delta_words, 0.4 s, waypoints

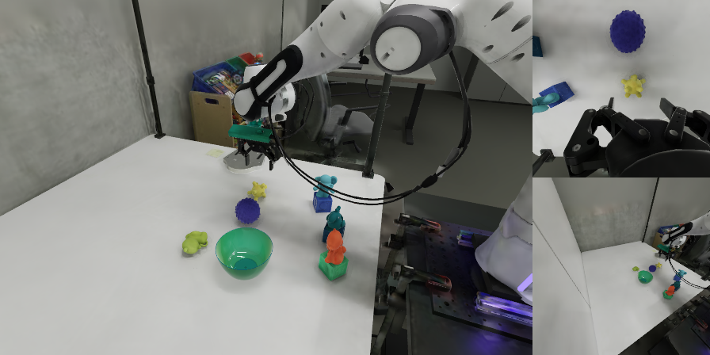R -24 511 873, 1 100 -3, -92 2 39, 88. Camera 641, 0 53 85, 100 0 0

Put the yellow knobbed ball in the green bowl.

R left 1 down 19 away 1 tipaway 2 ccw 2
